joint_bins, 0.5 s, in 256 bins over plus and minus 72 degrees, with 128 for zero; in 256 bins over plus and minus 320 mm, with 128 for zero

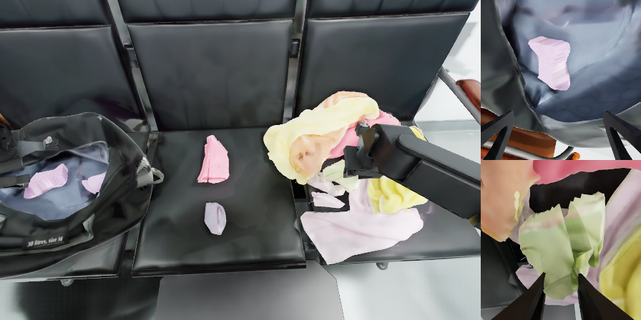R joints -30 44 57 -97 -60 -50 75, 485 -283 118, 2 -1 -100, -12 -99 1, 32. L joints 36 -60 -41 56 8 -63 -45, 490 605 153, 2 35 -94, -89 -41 -18, 98. Torso joints 164. Base. Camera 219 24 647, 51 0 -86, 0 -100 0

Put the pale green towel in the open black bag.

119 138 127 100 118 133 122 0 120 118 140 175 188 133 72 255 128 128 128 128
